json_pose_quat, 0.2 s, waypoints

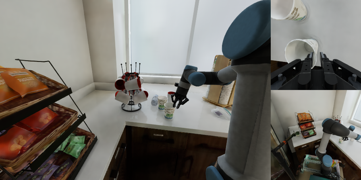R 463 -325 114, 17 11 -98, -83 -52 -20, 18. Camera 203 411 504, 64 -69 -34, -74 -68 0
{"arm": {"position": [0.463, -0.325, 0.114], "rotation": [0.090, -0.871, 0.480, -0.047], "gripper": 0.018}}

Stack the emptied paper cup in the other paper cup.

{"arm": {"position": [0.463, -0.326, 0.117], "rotation": [0.088, -0.873, 0.478, -0.053]}}
